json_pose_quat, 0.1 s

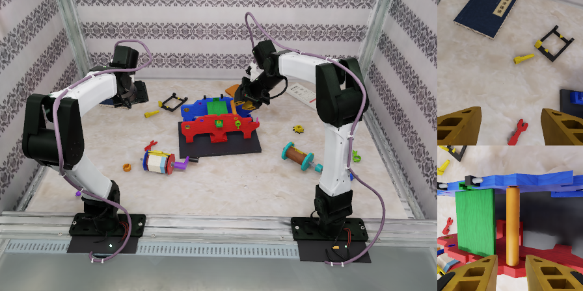R 379 -67 144, 25 52 -82, 11 -85 -51, 21. L 349 277 184, 69 10 -72, 24 -97 9, 46. Camera -534 -14 820, 73 2 -69, 2 -100 0
{"right": {"position": [0.379, -0.067, 0.144], "rotation": [0.269, -0.953, -0.016, -0.138], "gripper": 0.021}, "left": {"position": [0.349, 0.277, 0.184], "rotation": [0.005, -0.919, -0.126, -0.374], "gripper": 0.046}}

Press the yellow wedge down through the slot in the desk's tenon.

{"right": {"gripper": 0.020}, "left": {"position": [0.364, 0.283, 0.178], "rotation": [-0.040, -0.917, -0.232, -0.321]}}
